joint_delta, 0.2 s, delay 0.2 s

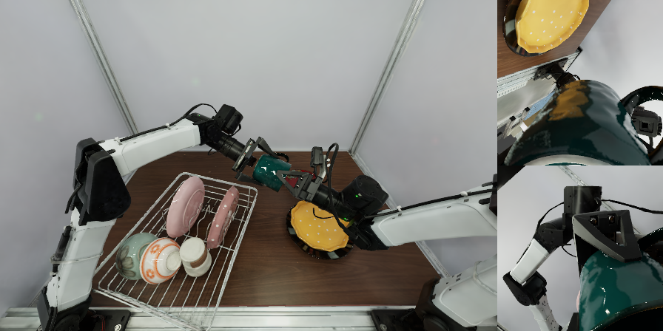R joints 42 90 29 76 -21 57, 269 -81 258, 43 87 24, 65 -12 -75, 5. L joints -40 129 125 -49 61 -83, 312 -49 237, -34 -86 -39, 54 -52 66, 85. Camera -87 6 582, 77 0 -63, 0 -100 0

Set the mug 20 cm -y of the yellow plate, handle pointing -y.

R500500501500497489495 L500499494505499490459
